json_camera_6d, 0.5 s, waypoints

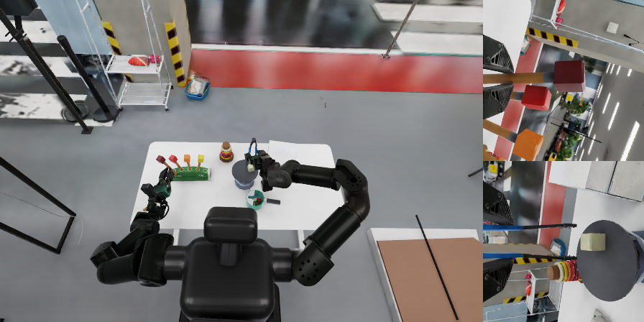R 58 -43 1290, -23 -32 92, -96 20 -17, 41. L -400 45 1393, 9 -79 61, 95 -12 -29, 13. Camera 1339, 2 -55 -83
{"right": {"position": [0.058, -0.043, 1.290], "rotation": [0.132, 0.925, 0.355, -0.964, 0.204, -0.172], "gripper": 0.041}, "left": {"position": [-0.400, 0.045, 1.393], "rotation": [-0.297, -0.601, -0.742, 0.951, -0.116, -0.287], "gripper": 0.013}}

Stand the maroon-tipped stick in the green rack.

{"right": {"position": [0.057, -0.043, 1.290], "rotation": [0.133, 0.926, 0.355, -0.964, 0.204, -0.173], "gripper": 0.040}, "left": {"position": [-0.431, 0.021, 1.409], "rotation": [-0.372, -0.570, -0.732, 0.927, -0.268, -0.262], "gripper": 0.000}}
